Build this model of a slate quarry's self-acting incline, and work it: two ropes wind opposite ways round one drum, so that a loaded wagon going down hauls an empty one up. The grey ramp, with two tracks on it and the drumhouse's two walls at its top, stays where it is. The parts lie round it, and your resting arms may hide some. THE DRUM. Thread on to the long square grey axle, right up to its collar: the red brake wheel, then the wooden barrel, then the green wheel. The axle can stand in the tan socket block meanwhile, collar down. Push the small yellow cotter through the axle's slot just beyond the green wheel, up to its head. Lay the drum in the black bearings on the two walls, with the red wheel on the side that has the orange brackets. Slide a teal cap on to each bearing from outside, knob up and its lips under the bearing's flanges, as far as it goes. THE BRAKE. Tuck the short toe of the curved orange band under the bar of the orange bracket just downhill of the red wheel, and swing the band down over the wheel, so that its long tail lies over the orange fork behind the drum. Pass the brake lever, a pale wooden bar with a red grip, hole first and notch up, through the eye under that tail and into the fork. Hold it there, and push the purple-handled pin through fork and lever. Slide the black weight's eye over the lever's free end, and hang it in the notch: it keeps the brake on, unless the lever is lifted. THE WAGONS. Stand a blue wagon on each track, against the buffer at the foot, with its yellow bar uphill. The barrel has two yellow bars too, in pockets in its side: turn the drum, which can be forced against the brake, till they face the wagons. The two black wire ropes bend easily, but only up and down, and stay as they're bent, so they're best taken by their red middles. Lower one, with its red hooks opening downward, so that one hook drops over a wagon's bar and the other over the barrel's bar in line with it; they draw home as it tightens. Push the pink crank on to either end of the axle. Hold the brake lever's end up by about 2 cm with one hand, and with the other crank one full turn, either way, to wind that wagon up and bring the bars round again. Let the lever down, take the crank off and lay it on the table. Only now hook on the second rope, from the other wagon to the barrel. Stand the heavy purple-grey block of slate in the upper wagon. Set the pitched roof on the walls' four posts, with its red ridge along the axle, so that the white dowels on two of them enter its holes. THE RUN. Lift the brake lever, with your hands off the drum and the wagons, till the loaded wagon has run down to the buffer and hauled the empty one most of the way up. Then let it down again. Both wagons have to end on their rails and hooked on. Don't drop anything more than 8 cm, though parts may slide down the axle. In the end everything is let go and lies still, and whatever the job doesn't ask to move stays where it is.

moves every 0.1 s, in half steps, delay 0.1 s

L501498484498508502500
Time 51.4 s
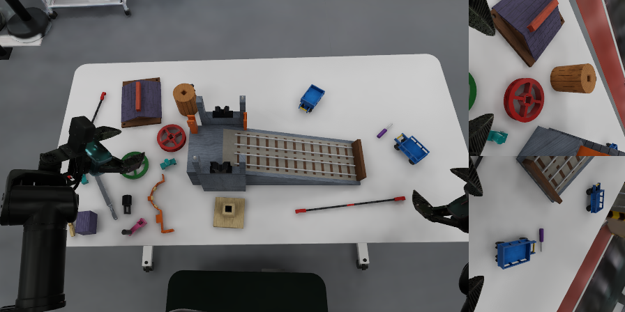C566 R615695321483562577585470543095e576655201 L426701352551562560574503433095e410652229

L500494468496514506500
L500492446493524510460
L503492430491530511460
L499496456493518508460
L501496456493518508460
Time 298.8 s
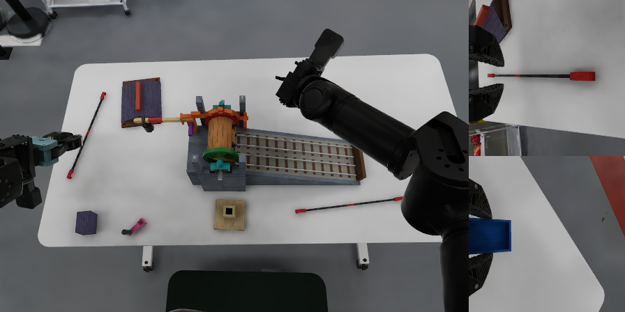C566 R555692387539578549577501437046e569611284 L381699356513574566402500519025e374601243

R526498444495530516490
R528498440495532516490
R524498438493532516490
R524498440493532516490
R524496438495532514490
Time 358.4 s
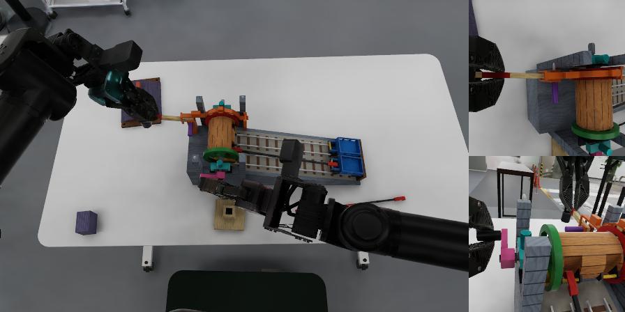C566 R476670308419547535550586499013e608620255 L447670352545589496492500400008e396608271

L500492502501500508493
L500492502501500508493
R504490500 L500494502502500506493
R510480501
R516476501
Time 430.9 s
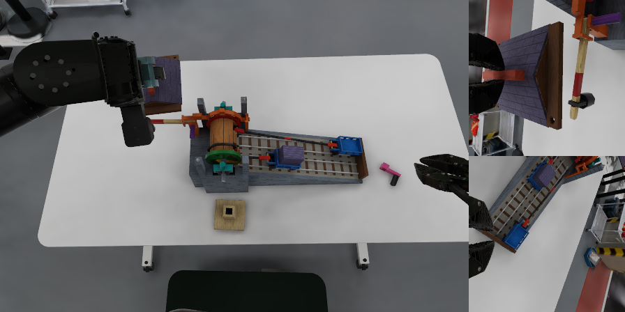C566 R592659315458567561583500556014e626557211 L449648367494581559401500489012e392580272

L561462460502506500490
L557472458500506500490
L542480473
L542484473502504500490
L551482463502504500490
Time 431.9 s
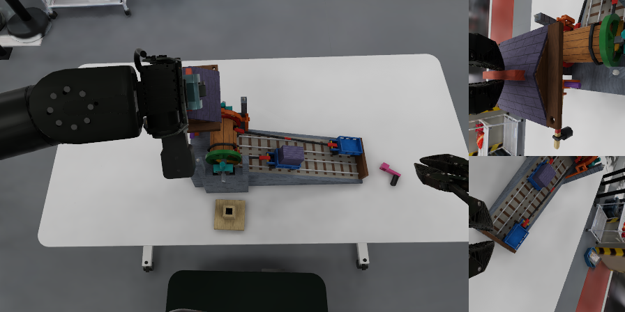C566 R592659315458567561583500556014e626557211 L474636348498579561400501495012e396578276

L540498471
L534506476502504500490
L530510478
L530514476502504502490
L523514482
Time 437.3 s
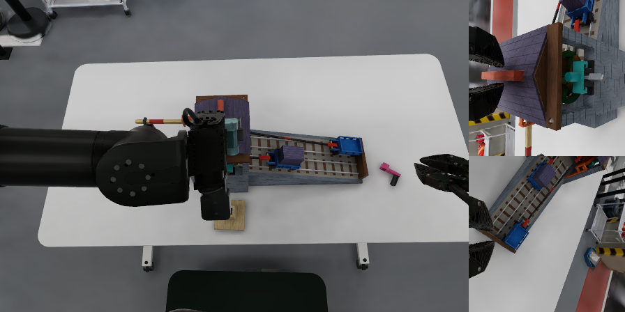C566 R592659315458567561583500556014e626557211 L488649337500577564400500499023e404585282

hold
L499490490
L499478482
L504468476
L504462474
L504470478
L505476486
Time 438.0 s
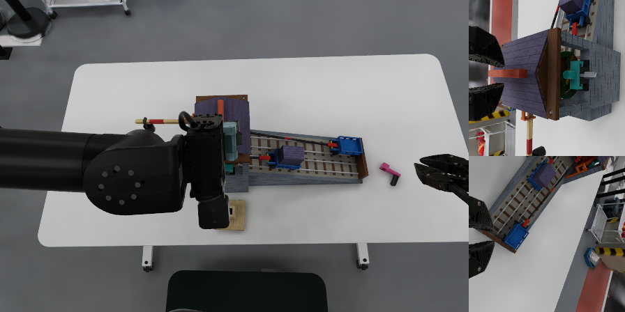C566 R592659315458567561583500556014e626557211 L487644332499577563400500498023e403583281

L492488497496496496500e494480496
L484494505492490493500e490480493
L469498514487480491500
L463502517481476487500
L458502521481472483507
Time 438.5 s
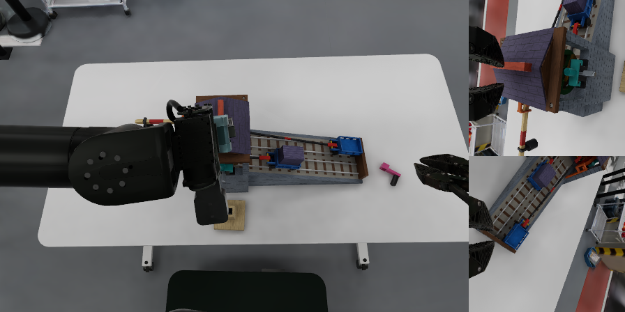C566 R592659315458567561583500556014e626557211 L483642332497583556401505488023e401580279

L456504521481472483507
L458508521479472482505
L458508521479472482500
L459508519481472483500
L459508519481472483500
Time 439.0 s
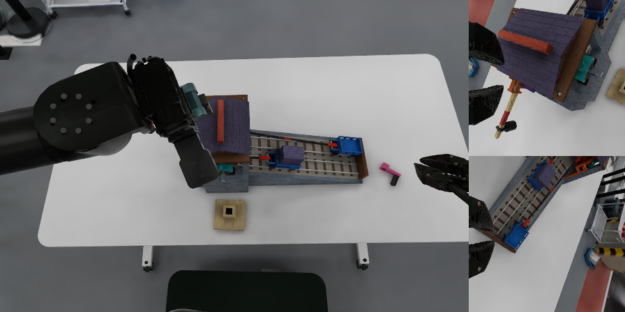C566 R592659315458567561583500556014e626557211 L472645337499592539409515462029e395582275

L459512519479472482500
L458512521481472483500
L459512519481472483500
L461512517481470481500
L461514519481470481500
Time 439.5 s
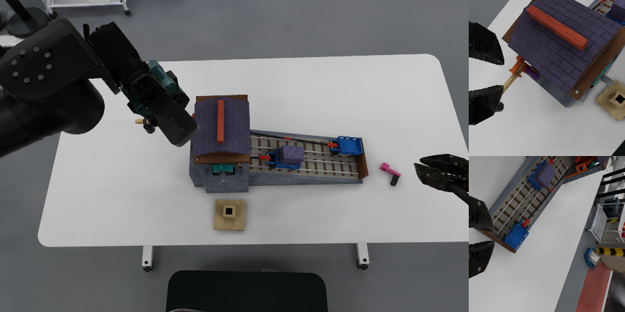C566 R592659315458567561583500556014e626557211 L462648341506597522424519438029e391585272

L461516517481472481500
L461516517483472481500
L463514517483472481500
L465516516481472481500
L465516516483470481500
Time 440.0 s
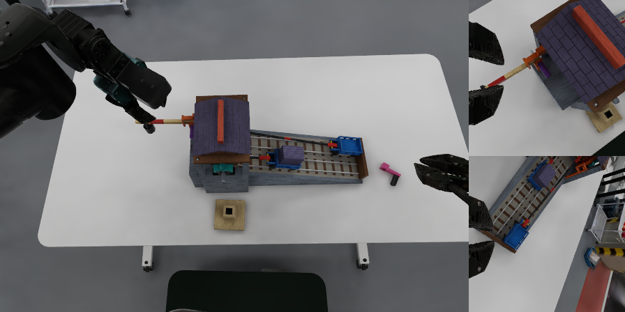C566 R592659315458567561583500556014e626557211 L452652345519598509446518418029e389588269

L467518516483470479500
L469520516483472479500
L473522514483472479500
L479520513485474479500
L485512507491484487500
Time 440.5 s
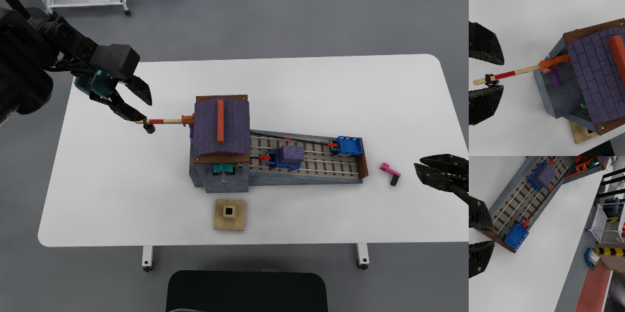C566 R592659315458567561583500556014e626557211 L444657349536593501472512405029e388591268

L490512505491486489500
L496514506489484487500
L493516508491484487500
L500514506493486487500
L500512504493488489500
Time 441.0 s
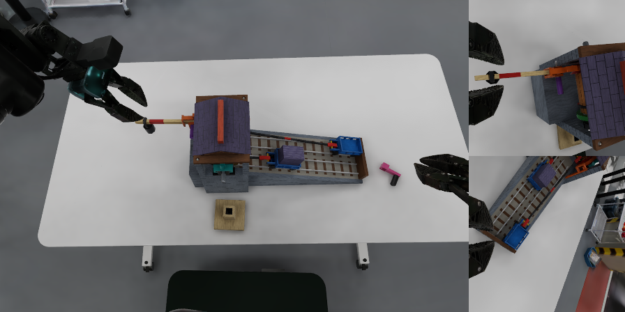C566 R592659315458567561583500556014e626557211 L442661350546589499487506401029e388594268

L502512502493488491500
L504510504493490491500e506520502
L504510502495492492500e506520502
L504506502496496494500
hold
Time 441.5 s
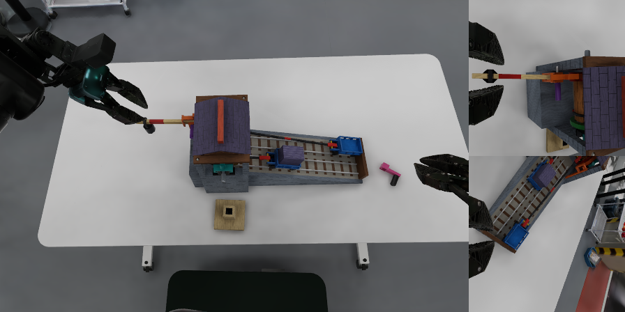C566 R592659315458567561583500556014e626557211 L441664351553585498496500400029e389598268

L506498502
L506498500
L504498500
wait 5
L510512499
L518526497502500500500
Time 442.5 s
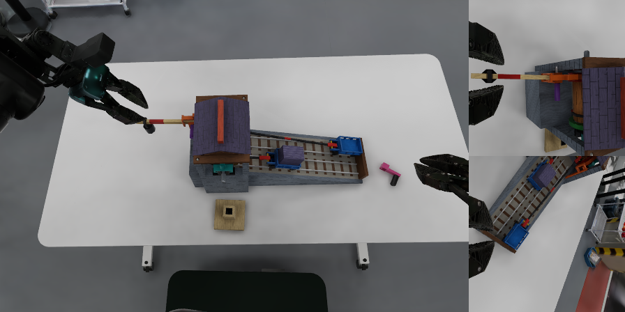C566 R592659315458567561583500556014e626557211 L442664351554584498496500400029e390598268

L520532495
L514532495
L512530495
L510526497
L506518498
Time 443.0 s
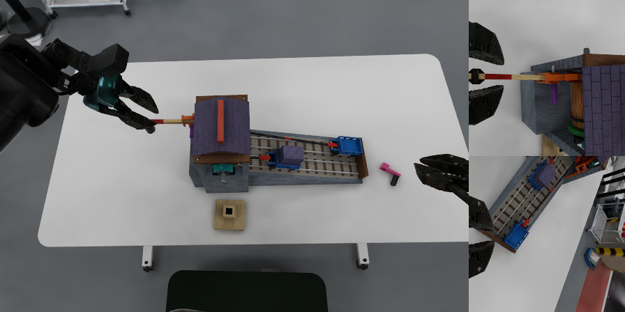C566 R592659315458567561583500556014e626557211 L447670351554584499496501400029e391601269

L500510498500500502471
L494506500500498502471
L494504498500500502480
L494504500500500502494
L494504500500500502494
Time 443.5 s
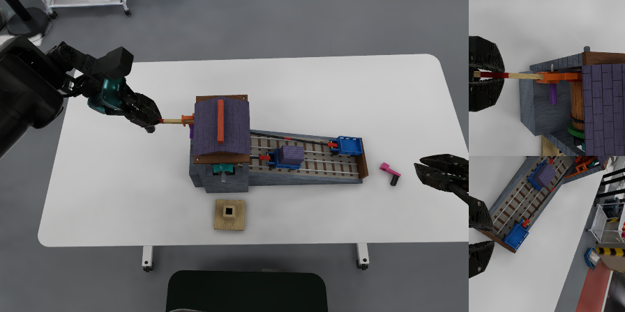C566 R592659315458567561583500556014e626557211 L448672350554584499496501400007e391601269

L494504500498498502494
L496502500500498504494
L496500500500500506494
L496498502500500506494
L496496502499498508494
L496496500501498508494
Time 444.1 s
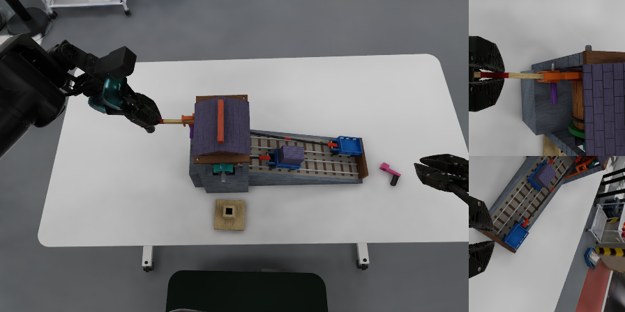C566 R592659315458567561583500556014e626557211 L448671350552585498495501400007e391601270

L498496502502500506494
L498494502500500506494
L498494502499500508494
L498494502502500506494
L498494502502498506494
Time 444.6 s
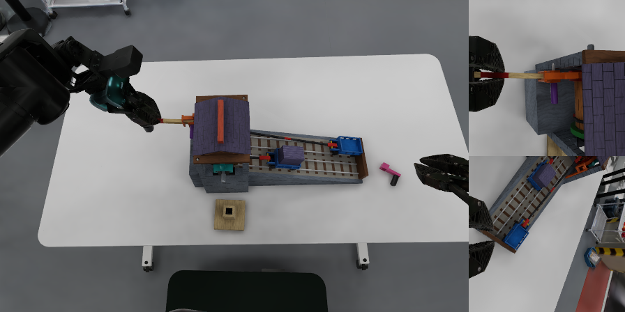C566 R592659315458567561583500556014e626557211 L448671350546589498495501400007e392599270

L498494500500498506493
L498492502502500506494
L498492502501500508493
L498492502499500508493
L498492502500500506493
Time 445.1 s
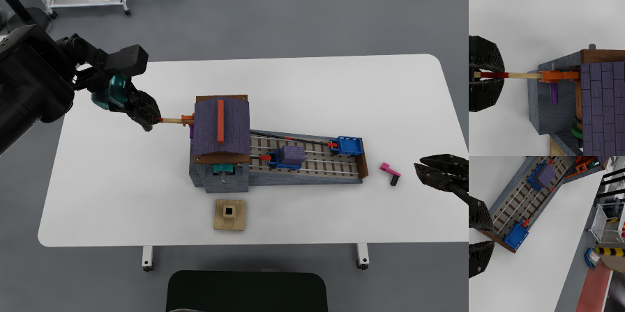C566 R592659315458567561583500556014e626557211 L448670350542591499495501400007e392598271

L498494502500498506493
L498494502
L498496502
L496498502
L496498502
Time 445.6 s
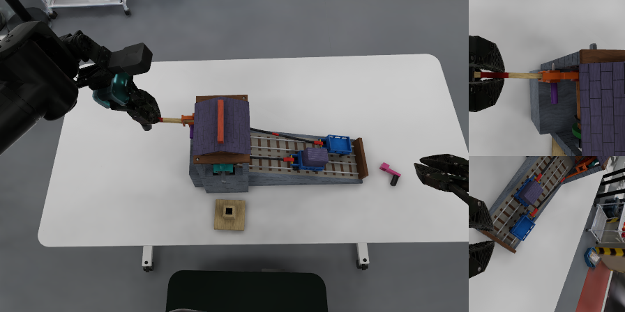C566 R592659315458567561583500556014e626557211 L448669350539592498496500400007e393597272

L498498502
L498498502
L498498502
hold
hold
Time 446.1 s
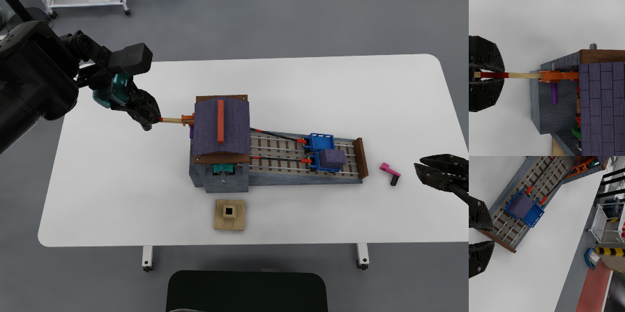C566 R592659315458567561583500556014e626557211 L448669350539592498496500400007e393597272

hold
hold
hold
hold
hold
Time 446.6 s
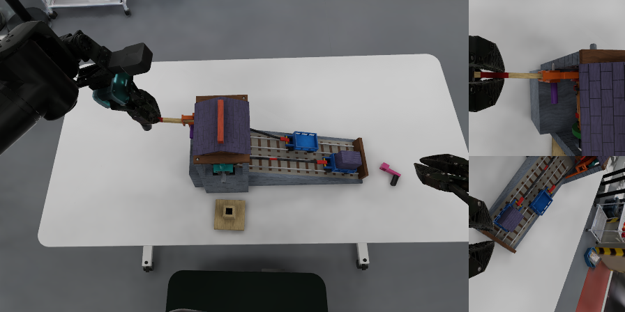C566 R592659315458567561583500556014e626557211 L448669350539592498496500400007e393597272

hold
hold
hold
hold
hold
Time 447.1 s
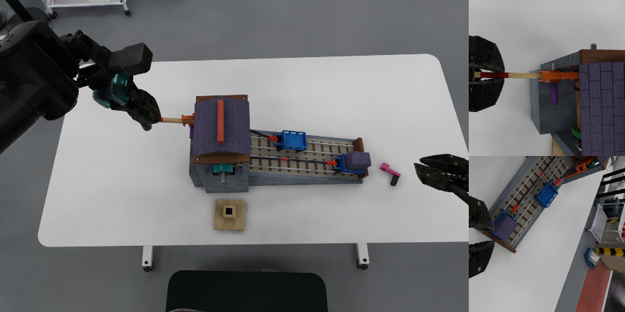C566 R592659315458567561583500556015e626557211 L448669350539592498496500400007e393597272

hold
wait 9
L498500502502500498493
L498502502500500494493
L498504500501500492493
L498504500501498492493
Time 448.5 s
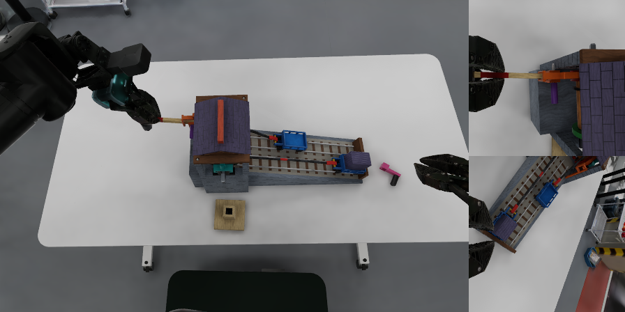C566 R592659315458567561583500556015e626557211 L448669350541591499495501400007e392597271

L498504500499498492493
L498506502499500492493
L498506502499500492493
L498504500498498494493
L498504500500498494493
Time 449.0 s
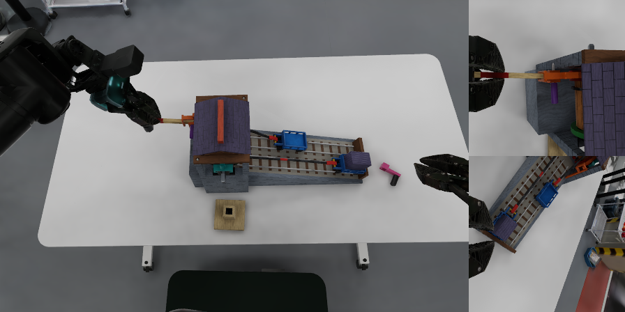C566 R592659315458567561583500556015e626557211 L448670350546589498495501400007e392599270

L498506502501500492493
L498506502499500492493
L498506500499498492493
L498506500501498492493
L496506500501498492493
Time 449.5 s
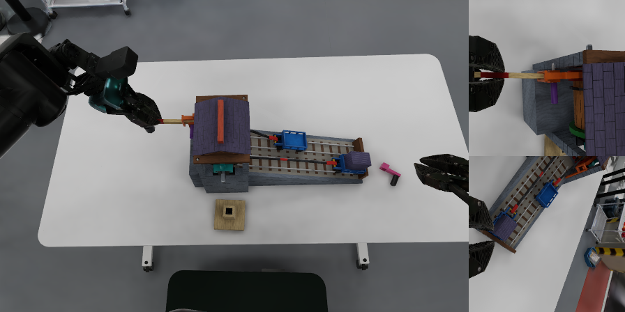C566 R592659315458567561583500556015e626557211 L448672350551586498495501400007e391600270

L496504502498498496519
L496502502498498498519
L500502500500500500516
L512500497500502498506
L512500495
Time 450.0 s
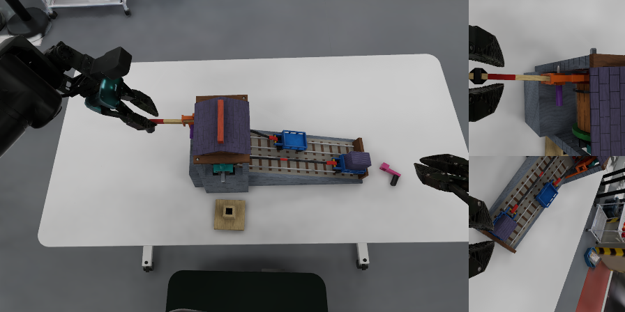C566 R592659315458567561583500556015e626557211 L446672351552585499497501400024e391601269

L510498497
L506500498
hold
L492484499
L482466501
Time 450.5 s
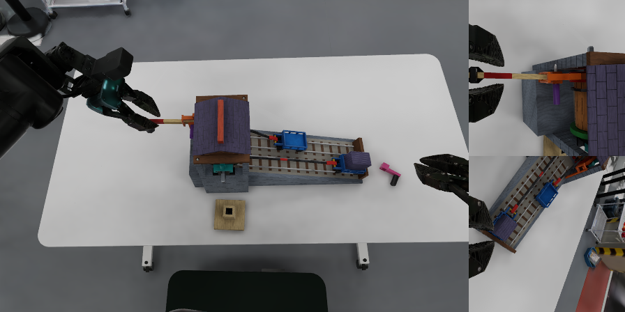C566 R592659315458567561583500556015e626557211 L447672350553585498496500400025e391601269

L472450504
L470446506
L473456506
L480466505
L488482503
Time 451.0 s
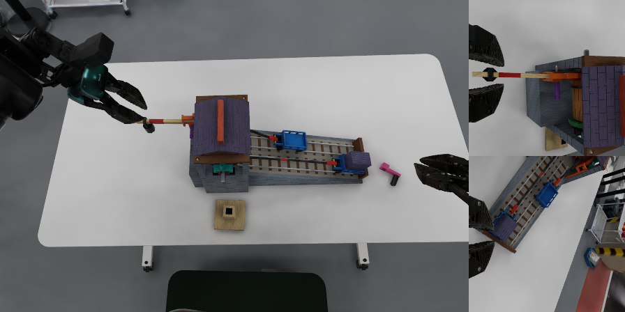C566 R592659315458567561583500556015e626557211 L441662350553585498496500400025e389597268

L496492504
hold
hold
hold
hold
